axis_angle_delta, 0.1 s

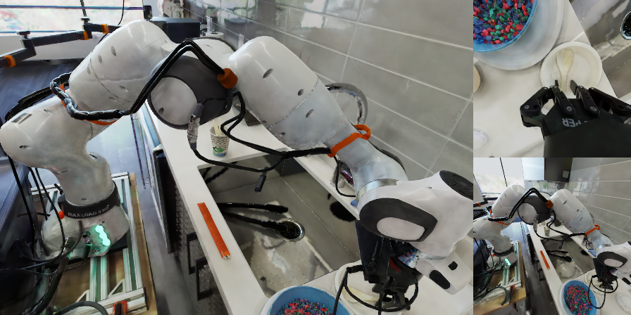R 585 -429 201, -3 2 -100, 58 82 0, 36. Camera 125 -607 806, 33 75 -57, 93 -37 5

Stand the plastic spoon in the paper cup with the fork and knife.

position: 0.6 -0.5 -0.8; rotation: -0.36 -0.84 0.40 1.1; gripper: 3.6
